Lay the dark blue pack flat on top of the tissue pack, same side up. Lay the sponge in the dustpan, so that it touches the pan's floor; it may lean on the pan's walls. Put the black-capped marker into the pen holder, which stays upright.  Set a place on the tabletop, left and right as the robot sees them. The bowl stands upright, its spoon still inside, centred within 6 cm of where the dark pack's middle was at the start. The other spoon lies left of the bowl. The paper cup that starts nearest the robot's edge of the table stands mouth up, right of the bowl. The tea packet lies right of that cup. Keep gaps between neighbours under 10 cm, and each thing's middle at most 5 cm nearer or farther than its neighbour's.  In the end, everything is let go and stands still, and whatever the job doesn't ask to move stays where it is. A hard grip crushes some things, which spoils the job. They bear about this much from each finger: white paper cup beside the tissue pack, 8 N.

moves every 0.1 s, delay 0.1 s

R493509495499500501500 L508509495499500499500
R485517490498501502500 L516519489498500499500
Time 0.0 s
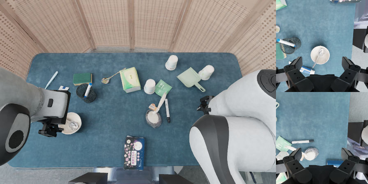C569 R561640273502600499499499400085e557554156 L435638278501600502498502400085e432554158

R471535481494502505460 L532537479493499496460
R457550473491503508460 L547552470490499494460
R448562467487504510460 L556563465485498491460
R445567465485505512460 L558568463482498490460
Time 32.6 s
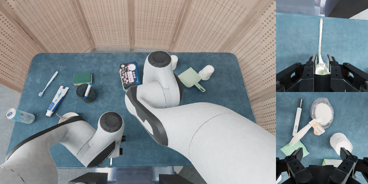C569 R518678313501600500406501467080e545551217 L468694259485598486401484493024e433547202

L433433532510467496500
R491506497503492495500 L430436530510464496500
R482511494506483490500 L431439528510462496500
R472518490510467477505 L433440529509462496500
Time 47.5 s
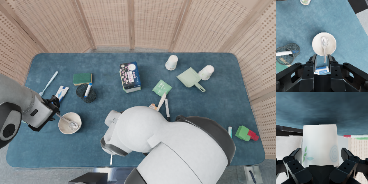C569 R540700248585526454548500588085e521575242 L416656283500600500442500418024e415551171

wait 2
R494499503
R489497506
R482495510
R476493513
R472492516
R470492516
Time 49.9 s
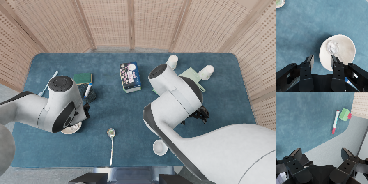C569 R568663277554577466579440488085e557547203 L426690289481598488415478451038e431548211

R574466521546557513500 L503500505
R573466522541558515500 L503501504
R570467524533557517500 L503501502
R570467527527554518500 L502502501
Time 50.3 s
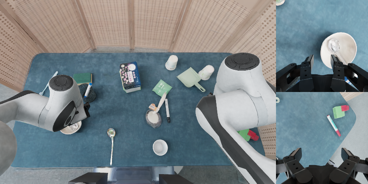C569 R592652283528595483557470424085e566547184 L427690290481598489415478452038e431548212

R571471531520547516500
R573476535515541514500 L499502499
R559495532510531510500 L498502498
R547513529505523506500 L498502498
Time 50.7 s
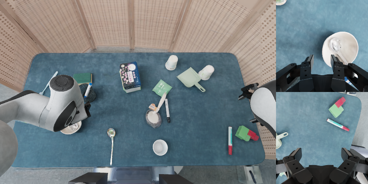C569 R612643287504600497518497402085e569547181 L427690291481598490415479452038e432548212

R529519524502513503500 L499502498
R517517519500507500500 L500501498
R511509516500504499500
R510503513500503499500
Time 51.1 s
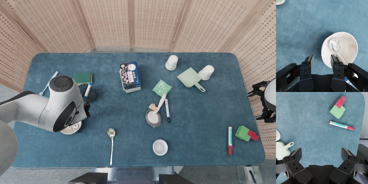C569 R619647290499600500504500400085e569547188 L427690290482598490415479452038e432548212

R509499512
R509498512
R508500510
R506502507
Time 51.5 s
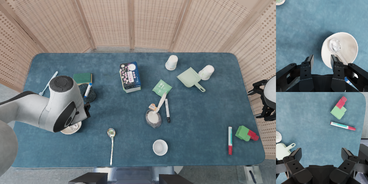C569 R620647292500600500503500400085e569547190 L427690290482598490415479452038e432548212

R504503503
R502502501
hold
hold
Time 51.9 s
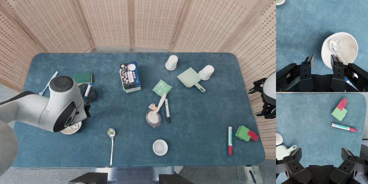C569 R621647294500600499502499400085e569547193 L427690290482598490415479452038e432548212

R499498499
R498499499
R498499498
R498499498
R498499498
R498499498
R498499498
R498499498 L498509499
R498499498 L496520498
R498500498 L494528496
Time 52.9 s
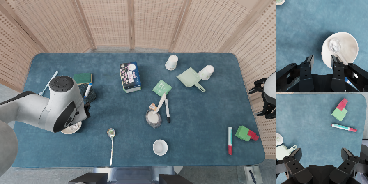C569 R622647294501600500502500400085e569547193 L427691290482598491415479452038e432548213

R498501498 L492534496
R499502498 L492534497
R499502498 L493531498
L495522500
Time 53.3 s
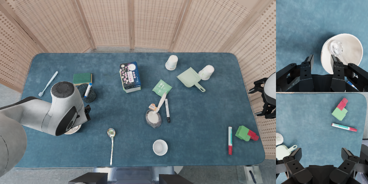C569 R621647294500600500502500400085e569547192 L425698289482598491414480453038e434549217

L497514501
L499508502
L500505503
L500503503
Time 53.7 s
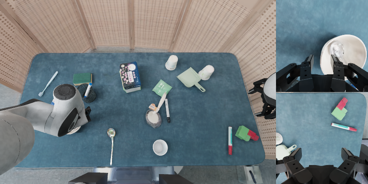C569 R621647294500600500502500400085e569547192 L425702288482598490414479453038e436551221

L499502503
L499502503499500500462
L500501503499500500462
L500501501500500500466
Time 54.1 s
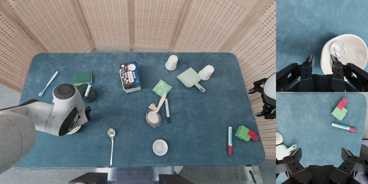C569 R621647294500600500502500400085e569547192 L425702289482598490415480452030e436551222

L500500500500500500474
L501500499500500500483
L501499499500500500492
L501499499500500500495
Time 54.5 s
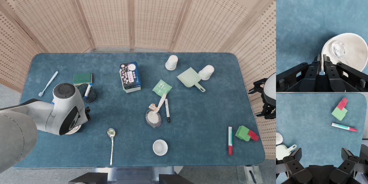C569 R621647294500600500502500400085e569547192 L424703289482598490415479452005e437551223

L501499499500500500495
L501499499500500500495
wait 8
L501488499
L501477499
L513462495500495500495
L524450491501490500495
L547455483502482499495
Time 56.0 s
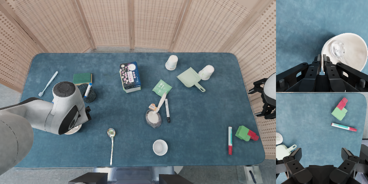C569 R621647294500600500502500400085e569547192 L427699289483598489416479450005e435550219

L565465477503476499495
L578479469502469499495
L584490463500464498495
L584495462499460498495
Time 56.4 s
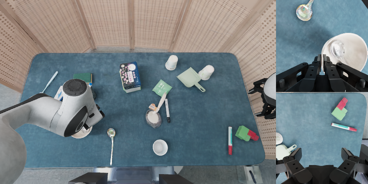C569 R621647294500600500502500400085e569547192 L445689284486598488430482431005e433547208

L581496464499458499495
L580496466498458499495
L579495467497459499495
L579497469497462500495
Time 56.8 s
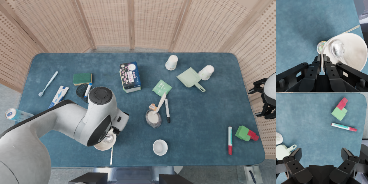C569 R621647294500600500502500400085e569547192 L471688274493599484462483409005e437547205

L580499472496465501495
L565516480496472501495
L551534487496478501495
L529542496497486501495
